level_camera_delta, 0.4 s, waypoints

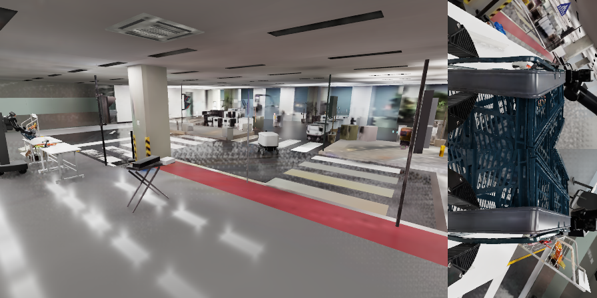R -4834 897 5752, -66 30 69, 52 -47 71, 46. L -5072 894 5925, 85 30 -43, -52 48 -71, 46. Camera 1100, 0 22 98, 100 0 0

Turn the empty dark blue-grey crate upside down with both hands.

R497499503475498531454 L498499507463504516455
